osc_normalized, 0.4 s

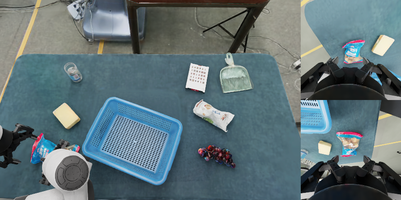R 300 334 155, 15 56 -81, -96 26 0, 85. L 334 440 149, -6 -15 -99, 91 -41 0, 85. Camera 236 -21 862, 40 2 -92, 4 -100 -1

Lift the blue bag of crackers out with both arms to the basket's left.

[0.002, 0.004, 0.001, 0.000, 0.000, 0.000, -1.00, -0.001, 0.006, 0.002, 0.000, 0.000, 0.000, -1.00]
